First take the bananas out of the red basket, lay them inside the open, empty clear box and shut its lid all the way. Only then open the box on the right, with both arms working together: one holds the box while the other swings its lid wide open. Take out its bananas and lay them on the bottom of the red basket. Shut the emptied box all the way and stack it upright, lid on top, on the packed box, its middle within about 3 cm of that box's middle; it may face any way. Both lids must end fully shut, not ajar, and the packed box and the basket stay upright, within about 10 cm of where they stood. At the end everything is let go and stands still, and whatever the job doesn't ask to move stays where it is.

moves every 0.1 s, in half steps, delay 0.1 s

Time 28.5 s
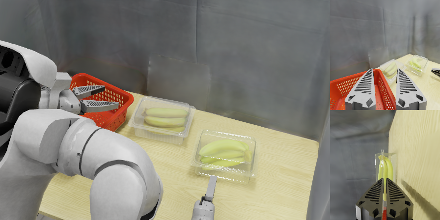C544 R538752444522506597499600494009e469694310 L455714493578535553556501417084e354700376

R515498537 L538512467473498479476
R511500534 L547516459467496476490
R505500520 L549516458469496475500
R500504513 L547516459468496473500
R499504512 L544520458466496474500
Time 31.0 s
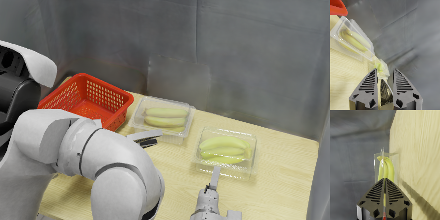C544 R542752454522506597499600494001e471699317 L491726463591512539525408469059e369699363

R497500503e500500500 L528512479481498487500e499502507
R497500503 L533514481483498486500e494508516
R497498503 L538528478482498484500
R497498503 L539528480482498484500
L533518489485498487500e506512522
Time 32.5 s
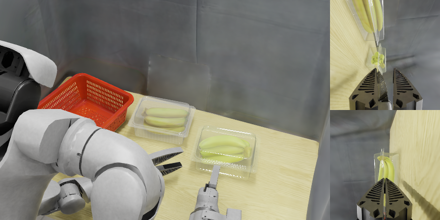C544 R542752455522506597499600494001e471699317 L507739454592503540503400499059e372703371

L507498501e494504516
hold
hold
hold
L518500511
L538502520
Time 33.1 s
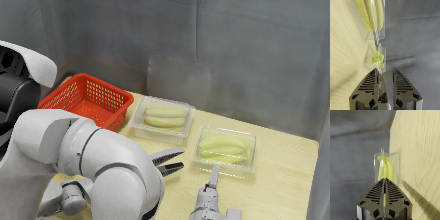C544 R542752455522506597499600494001e471699317 L508739454592501540501400500059e373704373

L535498519
L521496512
L512498508e498506521
L511500506e495506522
L505494506
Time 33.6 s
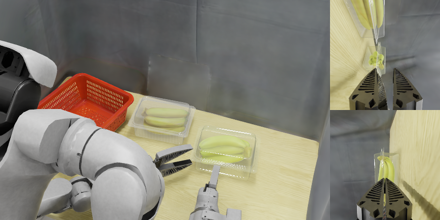C544 R542752455522506597499600494001e471699317 L514739457592501540501400501059e376706377

L502484504
L501468502
L502460499
L499478494
L496502491e485500507
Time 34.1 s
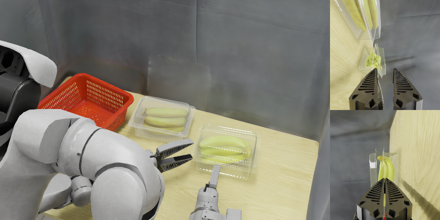C544 R542752455522506597499600494001e471699317 L514735459591501541502400500059e375706378

L506506495e494504516
L514504507
L519478518
L518458525
L523432527513506505500
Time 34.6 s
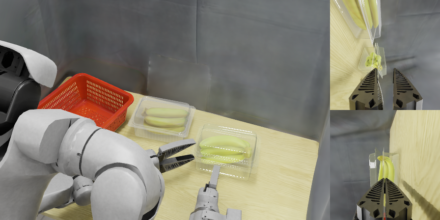C544 R542752455522506597499600494001e471699317 L517734460591502540502400501059e375706380

L529422524527510512500
L525430526534512513500
L521442528534514513500
L520456530535514515500
L521460532535514515500
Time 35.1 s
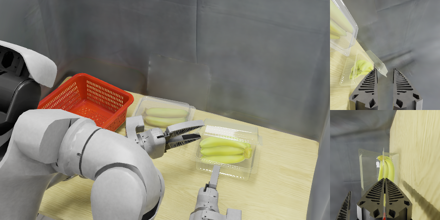C544 R542752455522506597499600494001e471699317 L522719466594503534511403478059e375708390

L521466532535514515500
L519468533535514515500
L519476536533512515500
L519482536533512515500
L518488534533514515500
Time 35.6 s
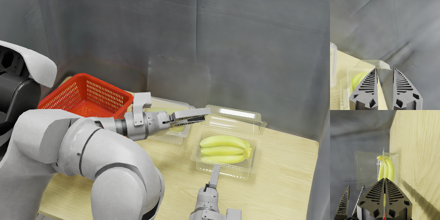C544 R542752455522506597499600494001e471699317 L527712475597507525519416450059e375708408

L516492535533514515500
L516496535535512515500
L515498533535512515500
L513502538533512515500
L512502541534512517500
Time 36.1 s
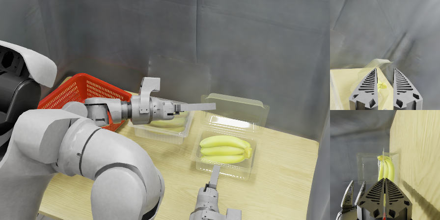C544 R542752455522506597499600494001e471699317 L531711482598513518522436426059e377704426

L512506541534514517500
L512506541533514515500
L517514512533512515511e514480540
L526516479533510515511e515490519
L532518455531510514506
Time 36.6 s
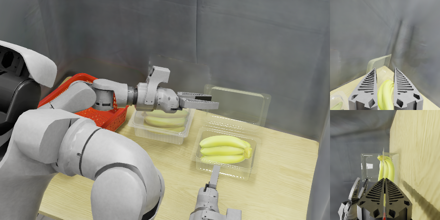C544 R542752455522506597499600494001e471699317 L536715487596523513520464409066e379698441

L530516460533510514500
L527516463533510514500
L528514465533510514500
L529514462533510514500
L529518462533510514500
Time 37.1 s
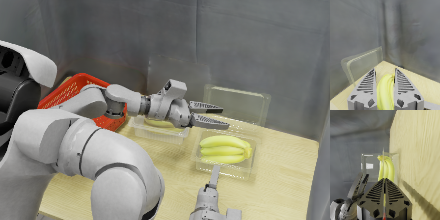C544 R542752455522506597499600494001e471699317 L544721475594532511514492401069e384696444

L529520462533510514500
L529518462533508515500
L526514466529508515500
L524510471525508511500
L520508482521506508500e527496501
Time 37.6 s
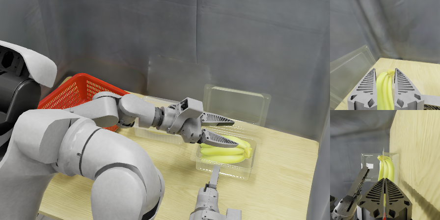C544 R542752455522506597499600494001e471699317 L551727463591540513505520402069e391693448

L509506491511502506500e516500497
L508508488507502506500
L508510488510504507500
L508506490511504504500
L506506495509502505500
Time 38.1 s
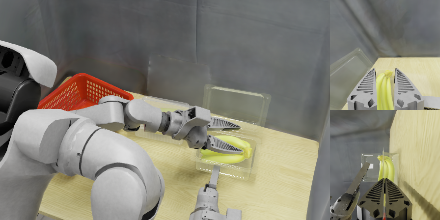C544 R542752455522506597499600494001e471699317 L554729459589543514500531405069e395692448

L506506495508500503500
L505504497508500503500
L505506496506502504500
L505506497506502504500
L504506498506500504500
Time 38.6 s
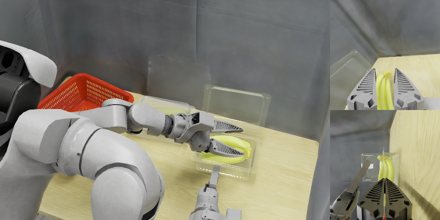C544 R542752455522506597499600494001e471699317 L555730457588544515498536407069e397692449

hold
hold
hold
hold
hold
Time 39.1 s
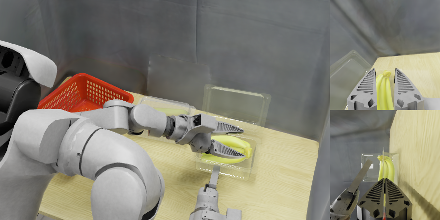C544 R542752455522506597499600494001e471699317 L556731457588545516498538407069e399691449

hold
hold
L514518502500502500487
L528538505500504500487
L538548507500504500495
L539546504499506498500
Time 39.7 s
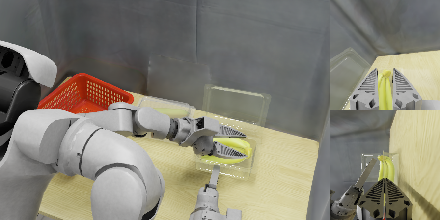C544 R542752455522506597499600494001e471699317 L559737458588546516496538408055e402691449

L539544504
L539546504500504500500
L526526499500504500460
L513504499499502498460
L502500499500502500473
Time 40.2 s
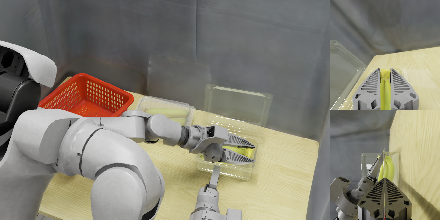C544 R542752455522506597499600494000e471699317 L566746459588546513494538408033e410688448

L501498497500502500482
L501498497499500498482
L501500497499500498482
L501470497
L500440500
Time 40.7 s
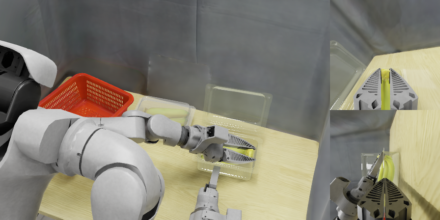C544 R542752455522506597499600494000e471699317 L566745459588545512494538408029e410688448

L499430503
L497430503
L495428503e494498505
L495430503e497498503
R500502500500500500514 L474448510497492499490
